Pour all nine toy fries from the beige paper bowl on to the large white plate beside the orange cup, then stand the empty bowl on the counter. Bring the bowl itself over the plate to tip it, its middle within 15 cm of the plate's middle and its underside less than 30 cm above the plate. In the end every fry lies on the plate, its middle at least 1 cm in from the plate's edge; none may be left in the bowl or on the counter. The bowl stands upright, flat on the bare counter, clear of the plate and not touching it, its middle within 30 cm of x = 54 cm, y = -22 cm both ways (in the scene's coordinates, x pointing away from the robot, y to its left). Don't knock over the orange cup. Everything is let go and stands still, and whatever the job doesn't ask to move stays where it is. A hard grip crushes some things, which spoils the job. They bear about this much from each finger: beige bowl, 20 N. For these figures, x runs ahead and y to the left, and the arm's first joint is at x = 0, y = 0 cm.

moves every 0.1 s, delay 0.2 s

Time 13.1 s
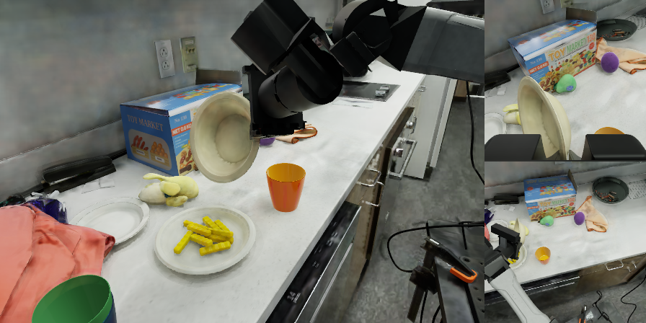C527 R506547373462544582592528528008

R535499533462507540500
R536509535462506538500
R538520536463503534500
R539526537464501531500
R536533532471499525500
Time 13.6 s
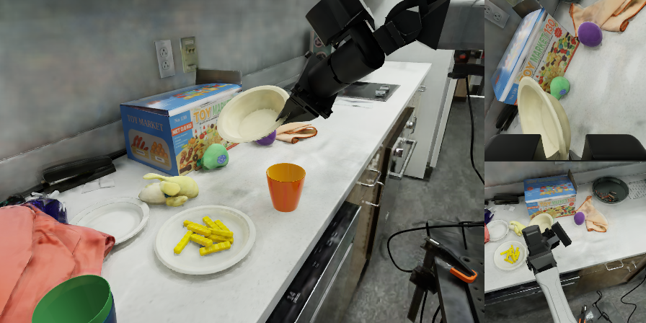C527 R521549396451554568567573490008

R534536527477497520500
R525539513485495514500
R519542506491493509500
R512544498494494504500
R509546495495495502500
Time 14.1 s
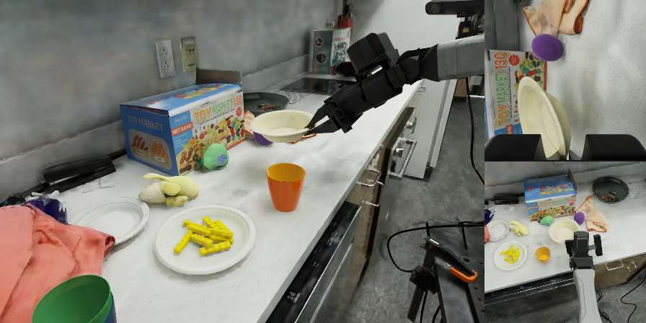C527 R534563414442557558548582468008

R507545494496496500500
R507546493496497498500
R507541493496497498500
R507535493497498498500
R507530493497498498500
